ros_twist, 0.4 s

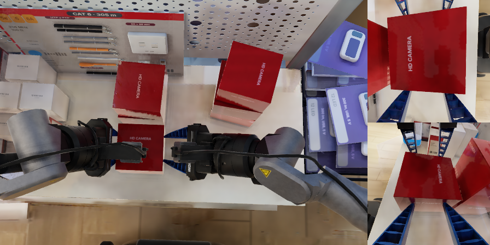R 310 32 101, 10 81 -58, 98 1 17, 51. L 309 157 107, 16 -31 -94, -98 0 -17, 51. Camera 198 -8 994, 19 1 -98, 4 -100 0

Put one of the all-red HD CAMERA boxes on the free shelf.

right_twist: {linear: {x: -0.001, y: 0.000, z: -0.031}, angular: {x: 0.00, y: 0.00, z: 0.00}}
right_gripper: {position: 0.050}
left_twist: {linear: {x: 0.000, y: 0.000, z: -0.030}, angular: {x: 0.00, y: 0.00, z: 0.00}}
left_gripper: {position: 0.050}
